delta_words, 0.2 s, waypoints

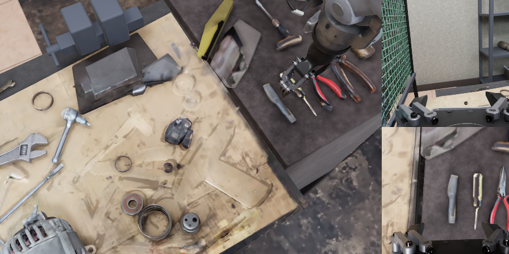R 226 717 400, -4 100 5, 82 1 57, 88. L -424 596 -12, -36 24 90, 93 2 37, 90. Camera 846, 0 92 39, 100 0 0

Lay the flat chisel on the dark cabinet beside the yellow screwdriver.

R right 2 up 4 away 1 tipaway 0 open 1
